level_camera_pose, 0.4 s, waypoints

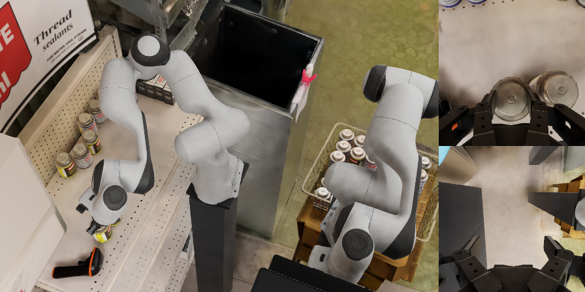R 306 1452 503, 0 100 2, 39 -1 92, 85. L -405 1659 811, -34 92 21, 52 -1 85, 40. Camera 1762, 0 83 56, 100 0 0
R577863376500600502539499592085 L399915453466592521552499585040

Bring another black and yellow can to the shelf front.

L399915452466592521552500586028
